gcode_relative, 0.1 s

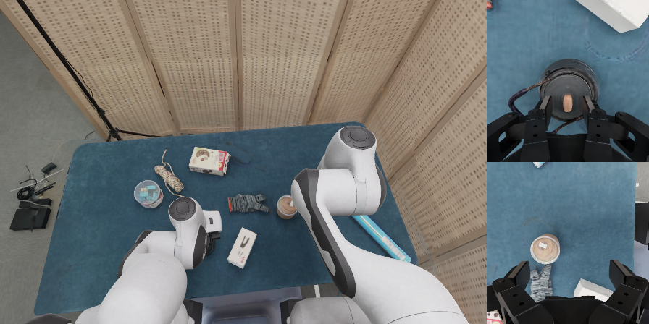R 327 -245 306, 0 -1 -100, -100 0 0, 85. L 262 142 89, 1 0 -100, -99 -16 -1, 35. Camera 18 -12 1085, 49 0 -87, -1 -100 0

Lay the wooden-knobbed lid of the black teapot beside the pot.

T2 G91 G1 X0.0 Y0.0 Z0.0 A0.0 B0.0 C0.0 S34.9
